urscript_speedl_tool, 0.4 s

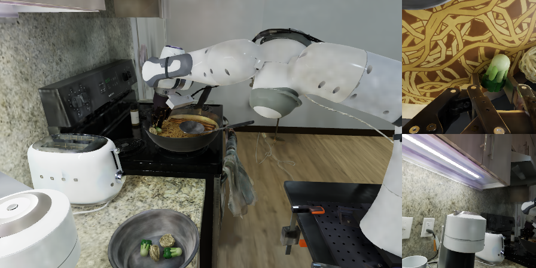R -193 412 978, -28 96 7, -54 -10 -84, 36. Camera 491, 0 41 91, 100 0 0

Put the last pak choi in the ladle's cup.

speedl(in_tool([0.000, 0.000, -0.014, 0.02, 0.01, 0.01]), a=5)
rq_move(172)
